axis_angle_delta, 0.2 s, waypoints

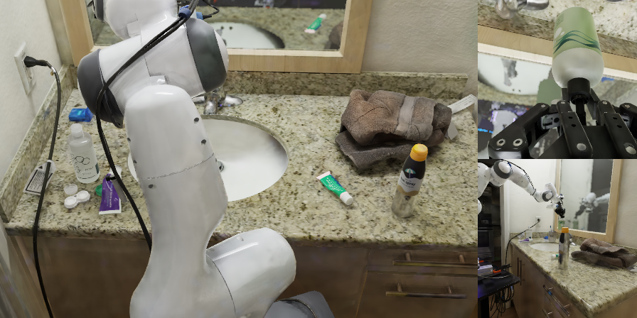R 827 -120 270, 57 -11 -81, 16 99 -2, 27. Camera -451 123 946, 70 -25 -67, -34 -94 0

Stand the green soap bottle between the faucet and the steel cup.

position: 2.8 0.9 -6.4; rotation: 0.76 -0.36 0.54 1.0; gripper: 0.0
